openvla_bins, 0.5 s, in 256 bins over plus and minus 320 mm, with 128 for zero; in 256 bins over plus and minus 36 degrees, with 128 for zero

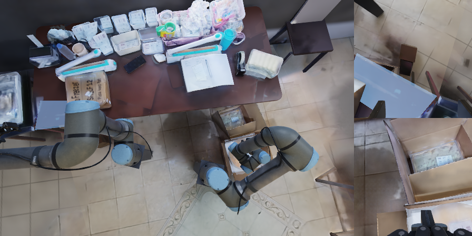R 539 194 1463, -11 -25 96, 99 -7 9, 0. L -848 89 920, 0 20 98, -81 58 -11, 87. Camera 1258, 0 -20 -98

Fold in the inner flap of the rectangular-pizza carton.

124 124 123 130 135 115 0 128 128 128 128 128 128 255
